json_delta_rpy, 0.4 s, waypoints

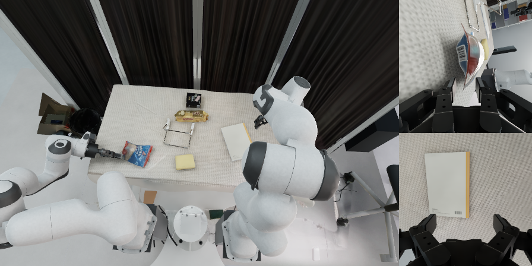R 450 -335 190, -5 17 -98, 32 -93 -18, 85. L 294 399 43, -2 -94 -34, -23 -33 92, 30. Camera -122 -34 1190, 45 1 -89, 7 -100 2

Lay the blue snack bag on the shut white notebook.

{"right": {"position": {"x": 2.2, "y": -17.7, "z": 23.4}, "rotation": {"roll": -0.3, "pitch": -0.3, "yaw": 0.1}}, "left": {"position": {"x": 0.4, "y": 0.3, "z": -0.2}, "rotation": {"roll": -0.5, "pitch": -0.4, "yaw": -0.4}, "grip": 0.35}}
